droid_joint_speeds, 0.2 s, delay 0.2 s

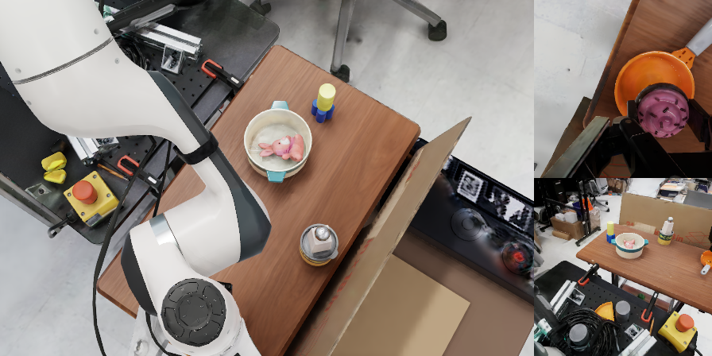R joints -19 39 -4 -94 3 133 -53, 640 -256 75, 0 -1 -100, -50 87 -1, 50. Camera 733 -250 1041, -19 24 -95, 78 62 0

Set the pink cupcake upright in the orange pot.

[0.00, 0.00, 0.00, 0.00, 0.00, 0.00, 0.00, 0.90]
